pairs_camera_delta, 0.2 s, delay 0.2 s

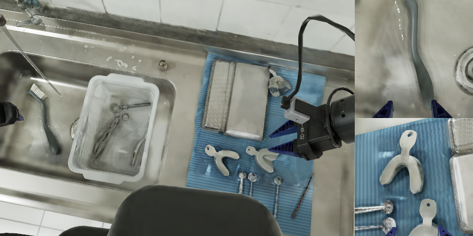R 223 57 697, -65 28 70, 22 -82 53, 35. L -439 3 802, 5 1 100, 98 -22 -5, 33. Camera 935, 0 -28 -96

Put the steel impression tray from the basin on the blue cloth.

done
